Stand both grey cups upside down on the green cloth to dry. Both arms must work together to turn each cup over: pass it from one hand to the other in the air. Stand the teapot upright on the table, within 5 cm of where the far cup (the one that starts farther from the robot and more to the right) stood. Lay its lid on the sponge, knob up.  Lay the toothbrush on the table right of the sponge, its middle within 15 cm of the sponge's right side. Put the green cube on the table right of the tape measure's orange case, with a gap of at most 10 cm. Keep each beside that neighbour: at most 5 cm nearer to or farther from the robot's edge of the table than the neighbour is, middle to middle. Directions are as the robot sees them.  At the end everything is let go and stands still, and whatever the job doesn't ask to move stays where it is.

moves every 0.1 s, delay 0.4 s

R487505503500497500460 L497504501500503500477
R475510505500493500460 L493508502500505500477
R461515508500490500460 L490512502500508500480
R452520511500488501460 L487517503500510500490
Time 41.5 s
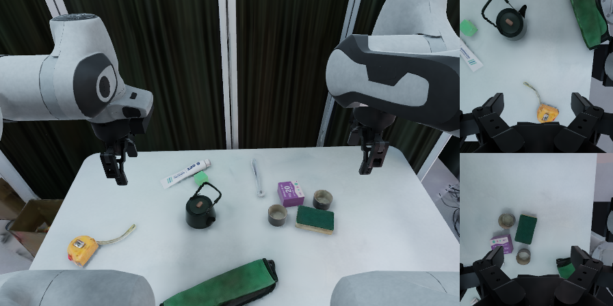C542 R568619371500600502498502400085e563536251 L438624370500600498501498400085e439536255

R449524511499488501469 L485521502500511500500
R462521508499491501479 L488519502500508500500
R463521508499492501489 L488519501499508500500
R461521509499491502500 L487519502499509501500
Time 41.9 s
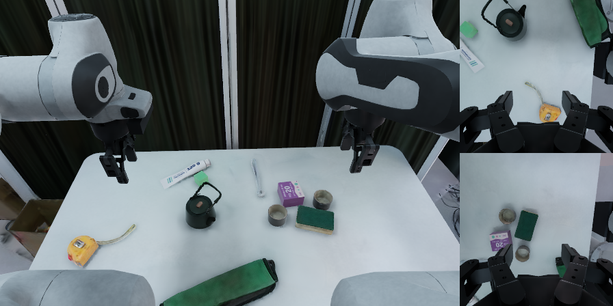C542 R562620372501600503503502400057e564536252 L437625371500600498497498400062e438536255

R455522510499490502500 L486520502500511501500
R463518508499492502500 L489518502500509501500
R461518509499491502500 L489519501499509500500
R459518511499491502500 L488519501499510500500
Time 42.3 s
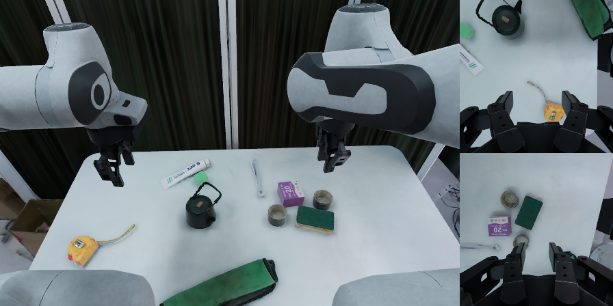C542 R551624375502600502514502401032e565534257 L434628372500600499490499401062e438535257

R453519513499489502500 L486521502499511501500
R462516510499491502500 L489518502500508501500
R460517511498491502500 L489518502500509501500
R459518511498490502500 L489519502500510500500
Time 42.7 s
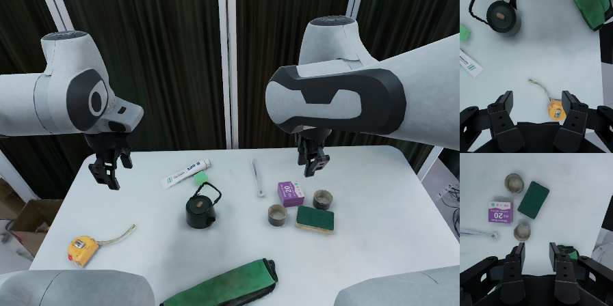C542 R540629376501600502523502403032e565532263 L431631372500600499482499402062e437534259

R453519513498489502500 L487520501499511500500
R461516510499491502500 L490518500499508500500
R459517511498491502500 L490519501499509500500
R457519511498490502500 L489519502500510501500
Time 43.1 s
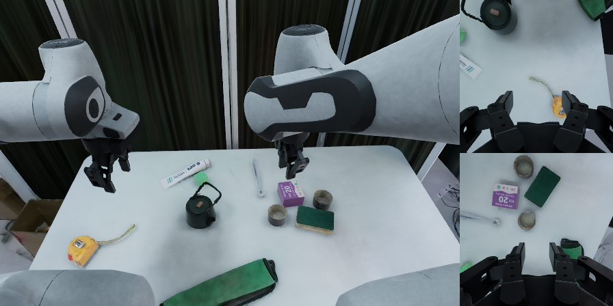C542 R530633378501600502532502405032e564530269 L428635373500600500475500403062e436533261

R452520512498489502500 L488521502500511501500
R461517510498491502500 L490518501499509501500
R460519510498491502500 L490519500499509500500
R459520512499490501500 L490519501499510500500
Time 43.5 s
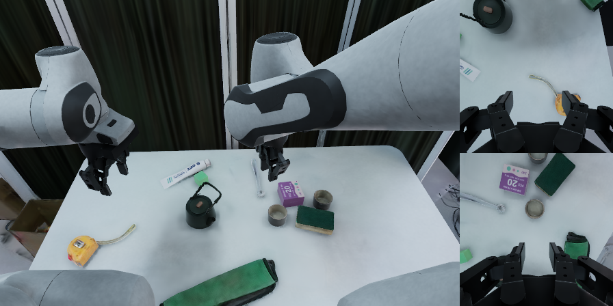C542 R519637380501600502541501409032e562529277 L425638374500600500467500405062e435533263

R454521513499489501500 L488521502500511500500
R463518511499491501500 L491518501499509500500
R462520511499490500500 L492519501499508500500
R462522513499489500500 L492518501499509501500
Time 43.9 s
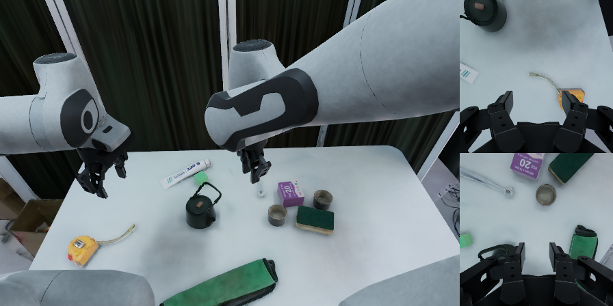C542 R508641382500600501549501413032e559528285 L422642374500600500460500408062e435532266

R457525514500487499500 L490520501500510501500
R465521512500490499500 L493517500499508501500
R464525512499490500500 L494516500499507500500
R463527512499490500500 L495514500499507500500
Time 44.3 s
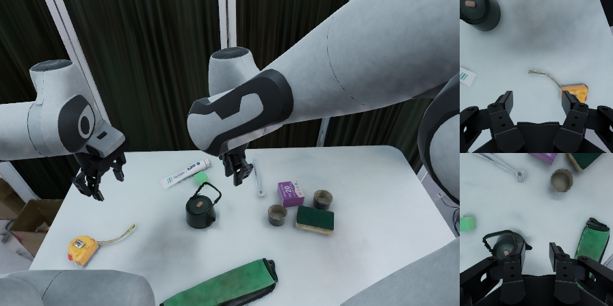C542 R498644384499600501555501417032e556528293 L420644375501600500455501411062e434531268

R459530514500488500500 L495514501500507500500
R467526511500490500500 L496512500500506500500
R470529510499491500500 L498510499499504501500
R475530509499491500500 L499509499499503501500
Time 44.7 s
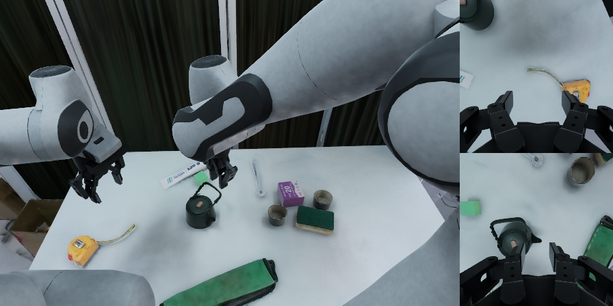C542 R487650386499600500564501424032e551530303 L417648375500600500449501414062e433530271

R478530509500491500500 L500508499499503501500
R480528508500492500500 L500507499
R482524507500493500500 L500507499
R486521506500495500500 L500507499
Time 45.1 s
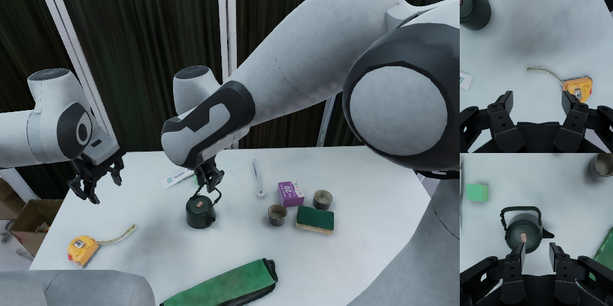C542 R479657388499600500571500430032e547533312 L416649376501600501446501416062e433530273

R490518505501496500500 L500505499
R493517504501496500500 L499503499
R494516503501496500500
R495516503501497500500
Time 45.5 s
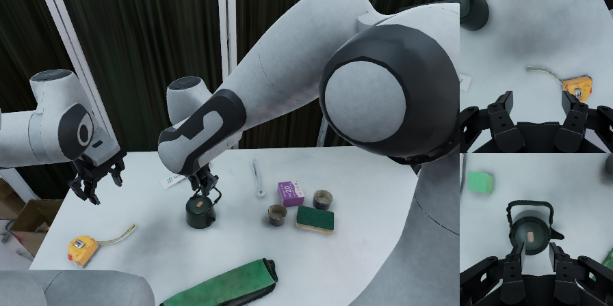C542 R474663389500600499575500434032e545536318 L416650376500600500445500417062e433530273

R495516503500497500500
R496514503500497500500
R496511503
R496509504
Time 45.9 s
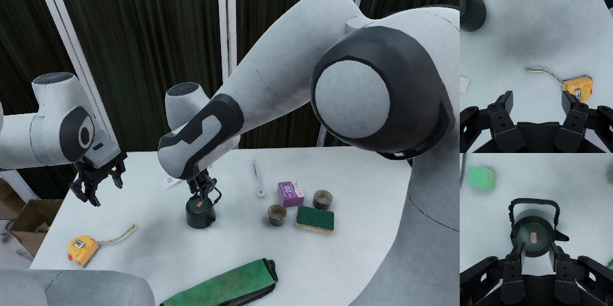C542 R473667389500600499577500436032e543538321 L416651375500600500444500417062e432530274

R496507504
R497506504
R497505503
R498504502
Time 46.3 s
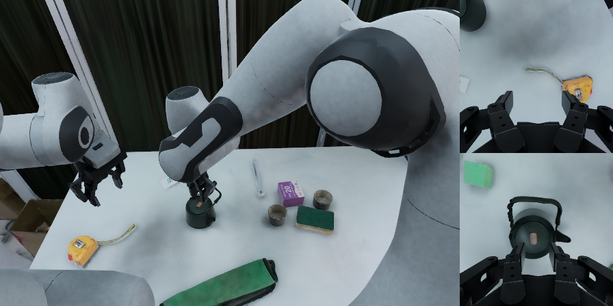C542 R473669389500600498578499437032e543539323 L416651375500600500444500417062e432530274

R499502501
hold
hold
hold
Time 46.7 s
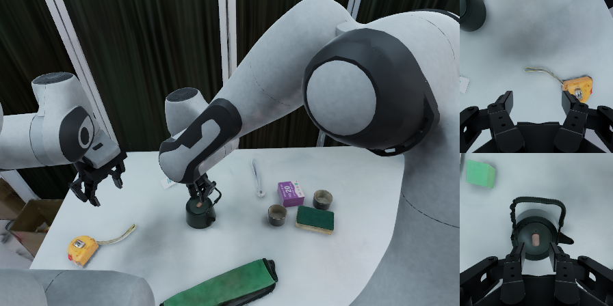C542 R472670390500600499578500438032e542539324 L416651375500600500444500417062e432530274

hold
R501506500501499500500
R502512501501498500500
R502516501500497500500
R502515499
R502514499
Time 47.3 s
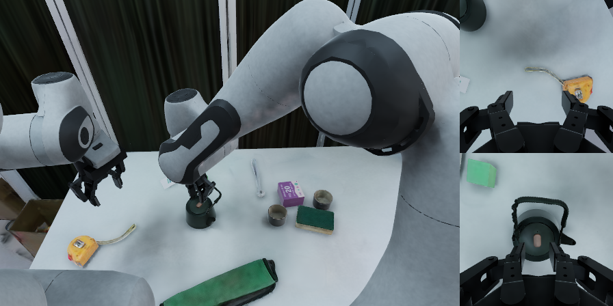C542 R472671390500600499579500438032e542540324 L416651375500600500444500417062e432530274

R501512499
R500510499
R500510499
R500508499
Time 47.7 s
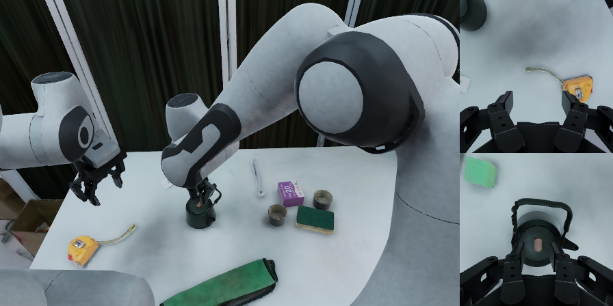C542 R472674391500600500580500440032e541541326 L416651376500600500444500417062e432530274

R500507499
R500507499
R500505499
R500504499
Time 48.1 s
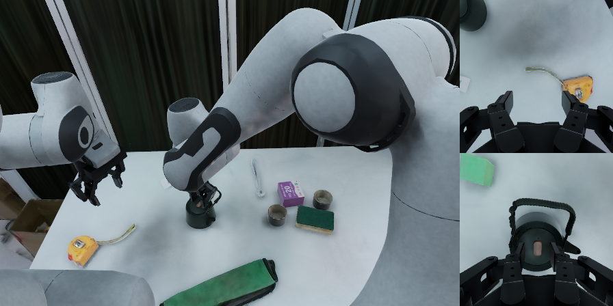C542 R472677391500600499581500441032e540542328 L416651376500600500444500417062e432530274

R500502500
hold
hold
R500501500500501500468
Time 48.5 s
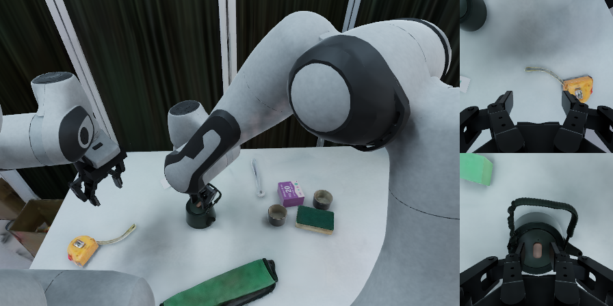C542 R472679390500600499581500441032e540543329 L416651376500600500444500417062e432530274

R500501500500501500468
R501501499500501500472
R501502498500501499481
R502500497500501499488
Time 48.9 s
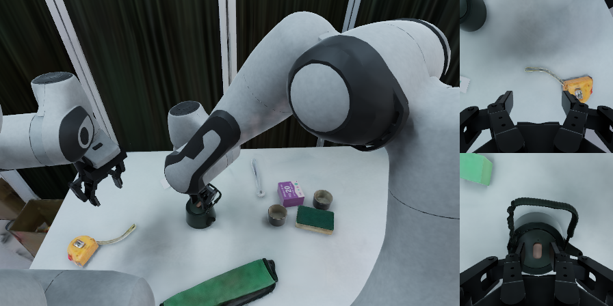C542 R472679391500600499581500441030e540543329 L416651375500600500444500417062e432530274

R502500497500501499488
R502500497500501500488
R502500497
R502500497
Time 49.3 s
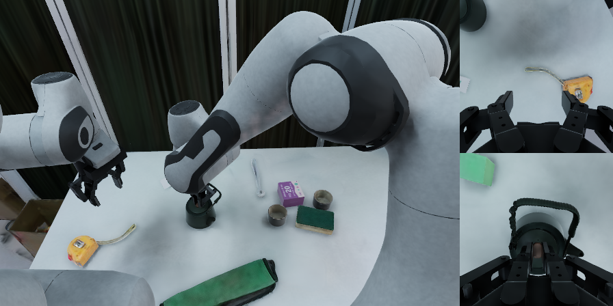C542 R472679391499600500581500442011e540543329 L416651375500600500444500417062e432530274

R502500497
R502500497
R502500497
R502500497
R502500497
R502500497
R502500497
R502500497
R502500498
R502500498
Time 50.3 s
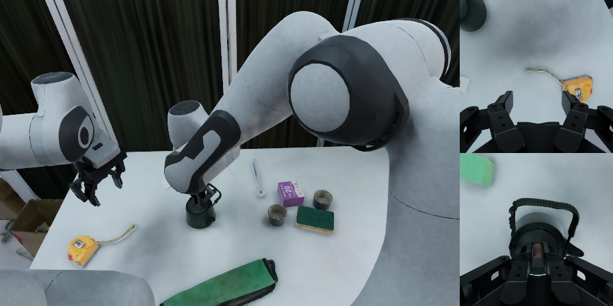C542 R472679391499600500581501441011e540543329 L416651375500600500444500417062e432530274

R501500498
hold
hold
hold
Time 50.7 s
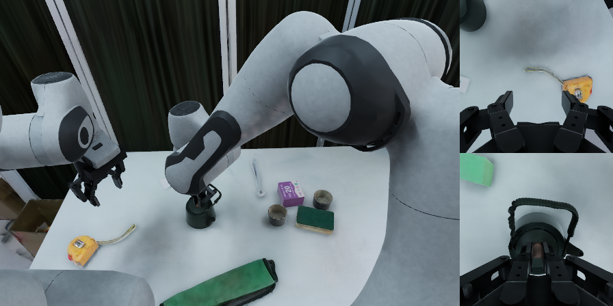C542 R472679391499600500581501441011e540543328 L416651375500600500444500417062e432530274

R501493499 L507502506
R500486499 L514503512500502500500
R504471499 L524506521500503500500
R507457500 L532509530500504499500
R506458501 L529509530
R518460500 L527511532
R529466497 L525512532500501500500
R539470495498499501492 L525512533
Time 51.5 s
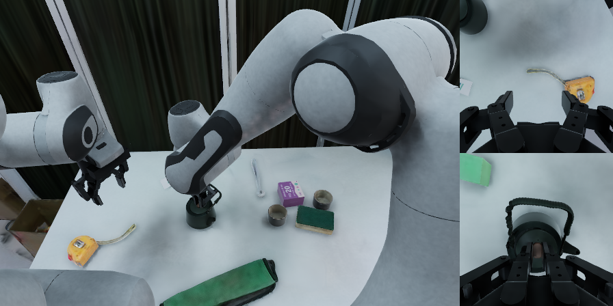C542 R473677390500600500580500441011e541542327 L419651376499600500441500419062e432530275

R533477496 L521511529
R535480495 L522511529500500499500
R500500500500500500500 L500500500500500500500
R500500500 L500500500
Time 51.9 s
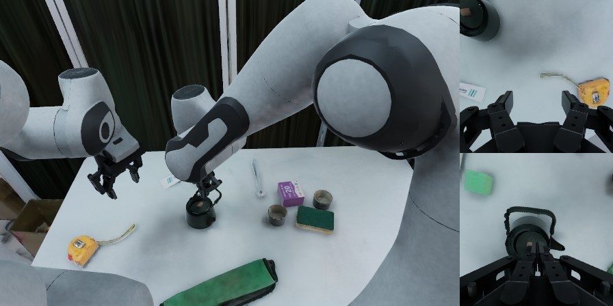C542 R479667390501600501580500440001e545537320 L426652382499600500438500421062e433529281

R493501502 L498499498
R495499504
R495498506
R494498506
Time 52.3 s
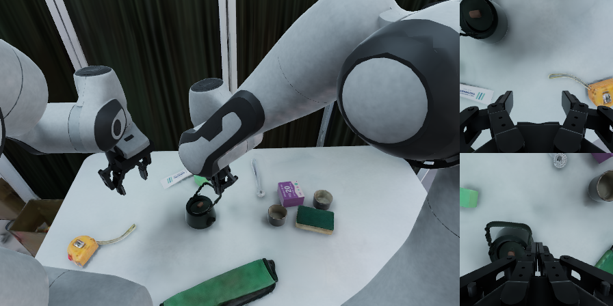C542 R488664389502600500580499439001e548534314 L429653386499600500437499422062e434528286

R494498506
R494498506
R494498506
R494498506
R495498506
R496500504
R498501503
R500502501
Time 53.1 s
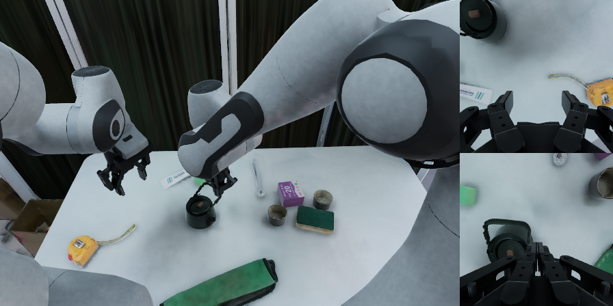C542 R487665388502600500580498440001e548534314 L429653385499600500437499422062e433528285

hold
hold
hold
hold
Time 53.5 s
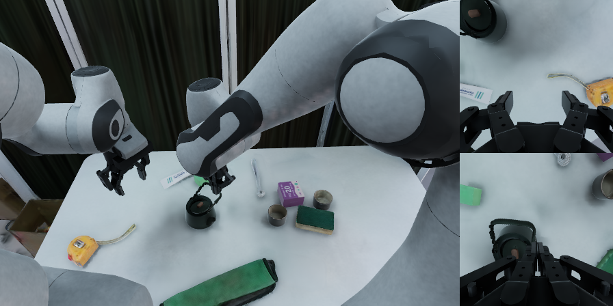C542 R486664390501600500580499440001e548534315 L429653385499600500437499422062e433528285

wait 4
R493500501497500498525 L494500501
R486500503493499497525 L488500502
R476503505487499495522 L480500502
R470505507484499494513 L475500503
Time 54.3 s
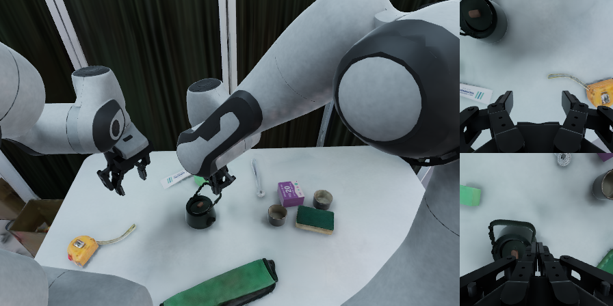C542 R486664390501600500580499440001e548535316 L429653385499600500438499422062e433528285

R472507507485499495500 L478499504
R473511507486499495500 L480499505
R476512504487500496500 L484499506500503500500
R479511503488500496500 L486498507500503500500
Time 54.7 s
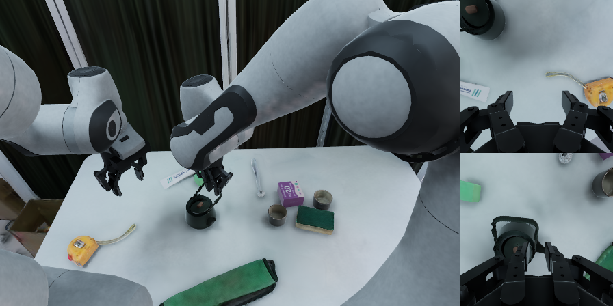C542 R483663390504600494580493441024e546536319 L426653385499600500439499421062e433528285

R481508502490499496500 L487499507500503500500
R485505501492499497500 L489499507500503500500
R489505499494500498500 L491499506500503501500
R492506497495500498500 L492500506500503501500
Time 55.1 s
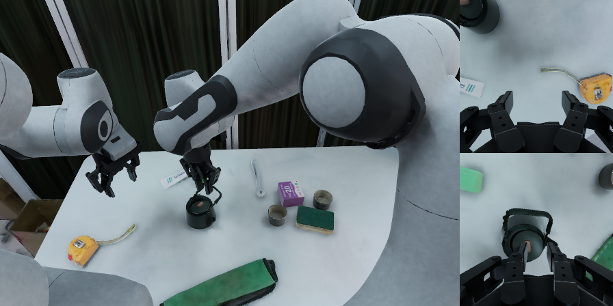C542 R477666392509598483580483443026e542542328 L422654384499600500440499420062e432528285

R494508496495500498500 L493500506500503501500
R495509495495499498500 L493500506
R495507495496499498500 L494500506
R496504495497499498500 L496501505
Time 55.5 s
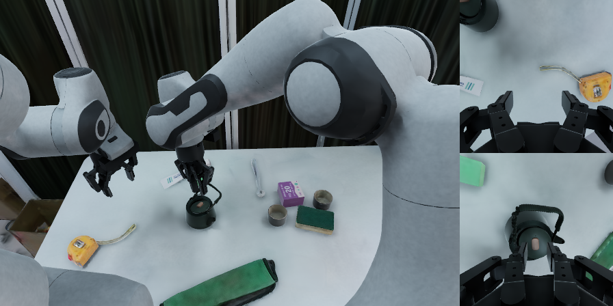C542 R473668393511597477580478444026e540547334 L421653384499600500439499420062e432528285

R497501496498499498500 L499502504
R498499497 L501503502
R499498497 L501502501
R499499497
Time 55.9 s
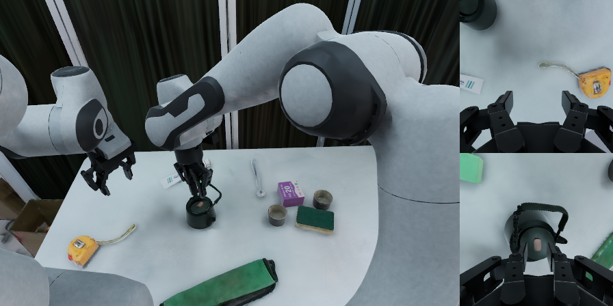C542 R472670393511596474580476445026e539548336 L419653385499600500438500421062e432528285

R499499498
hold
hold
hold
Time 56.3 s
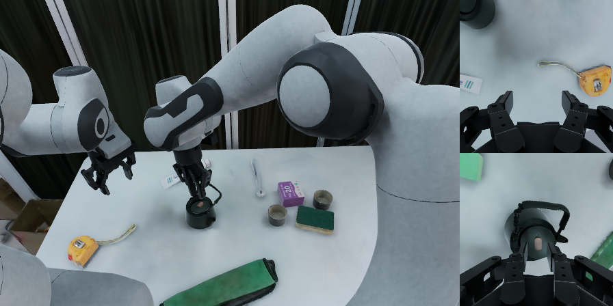C542 R472671392512596474580475445026e538549336 L419653386498600500437498422062e433528287

hold
L502499500
L502499500
L502499499
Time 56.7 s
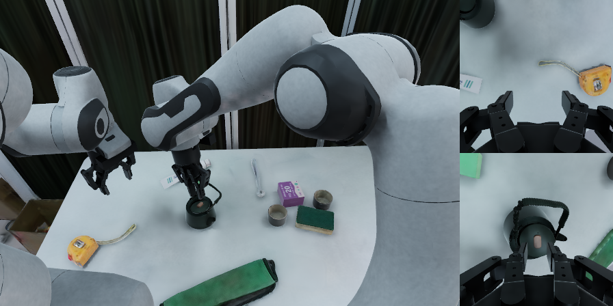C542 R471670392513595473580473446026e537549336 L418653386498600500437498422062e433528287

L502499499
R501506497
R501511496
R502514494
R502513495
R502513496
R502512497
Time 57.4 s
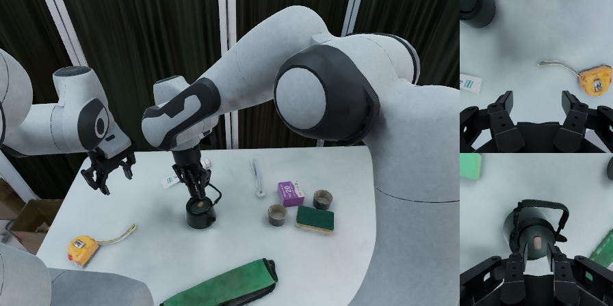C542 R472671392514595473580473446026e537550336 L419653386498600500437499422062e433528287

R502512497
R502512497
R503511497
R503511497
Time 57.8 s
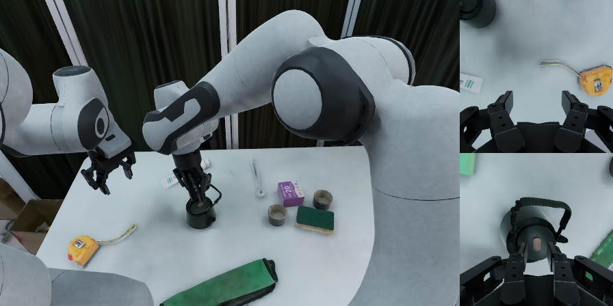C542 R472674390514595471580472446026e537551338 L419653386498600500437499422062e433528287

R502508498
R502506499
R502504500
R502503500
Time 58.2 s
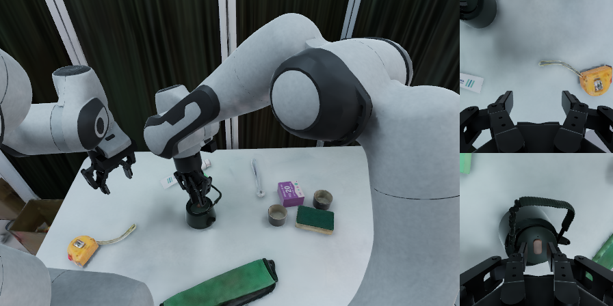C542 R472676390514595471580472446026e536551338 L419653386499600500437499422062e433528287

R502503500
R502502499
R502501498
R502500498
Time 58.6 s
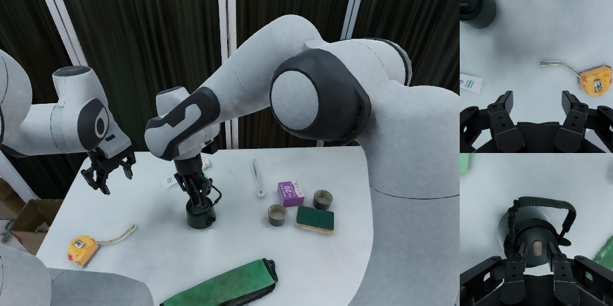C542 R472677390514595471580472446026e536552338 L419653386499600500437499422062e433528287

R502500498
R502500498
R502500499
R502500499
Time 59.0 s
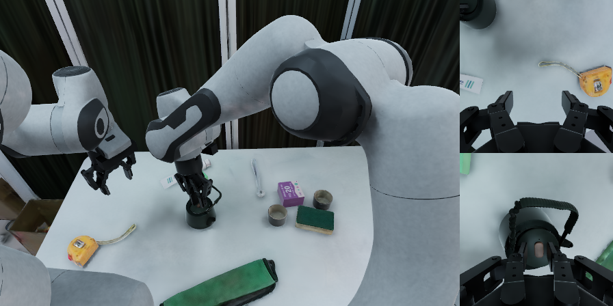C542 R472678390513595473580473446026e536551338 L419653386499600500437499422062e433528286

R502500499
R502500499
R502500499
R502500498499500500473
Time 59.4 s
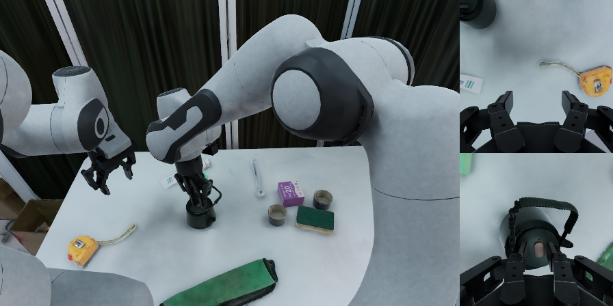C542 R472678390513596473580474446026e536551338 L419653386499600500437499422062e433528286

R503501498499500500473
R502501498499500500477
R501502499499500500487
R499502500499500500488
R499502500499500500488
R499502500499500500488
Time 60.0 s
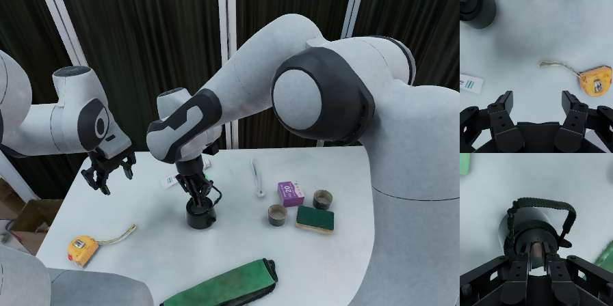C542 R473678389513595473580474446013e537551337 L419653386499600500437499422062e433528286

R499502500
R499502500
R499502500
R499502500
R499502500
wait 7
R499499500
R499496500
R499490500
R499483500
R501471501501501501490
R502460502502501502490
R513453501504501503490
R523449498505501504490
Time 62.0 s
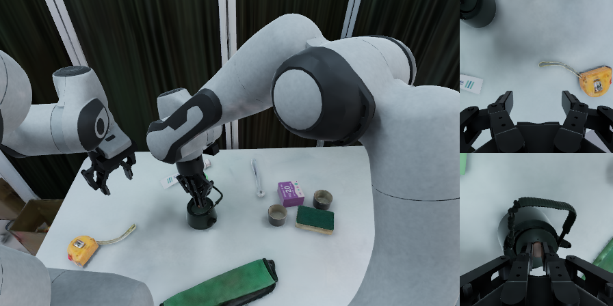C542 R474678389514595473580473446011e537550337 L419653386499600500437499422062e433528286

R525456495505500504490
R534463491505500504490
R539470489505499505490
R543475489506499505490
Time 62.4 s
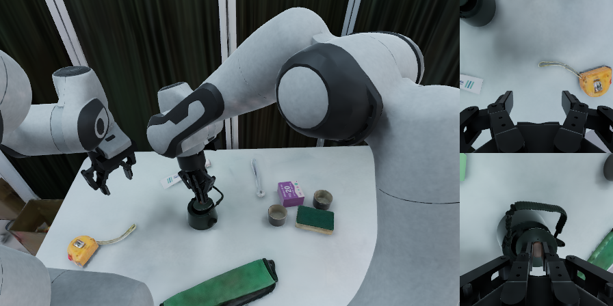C542 R476673390515595473579472445011e539548335 L419653386499600500437499422062e433528286

R546479491507500506490
R547481491508500506490
R547482491508500506490
R547483491508500505490 L506502506
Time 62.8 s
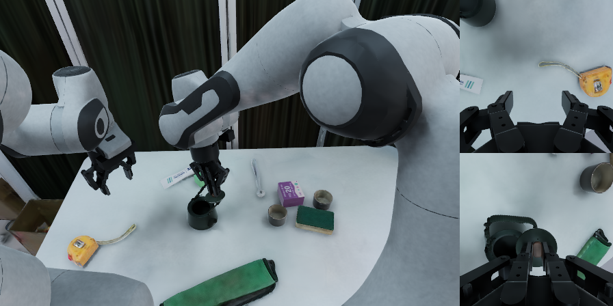C542 R486665389514596475579474444011e544541328 L419653386499600500437499422062e433528286

R547485492508500505490 L513503511500502500500
R546486492509500505490 L519505516
R546487493509500505490 L527507524500502500500
R546487493509500505490 L532510530500503500500
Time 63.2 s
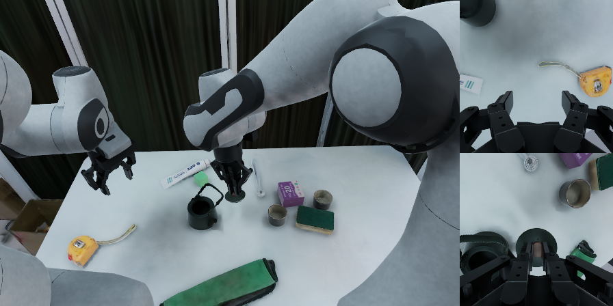C542 R499664388511597478579478444011e549536320 L419653386499600500437499422062e433528286

R545487493509500505490 L535513535
R545488493509499505490 L536515538500502501500
R545489494509499505490 L537516539500502501500
R545489494509499505490 L536516540500501501500
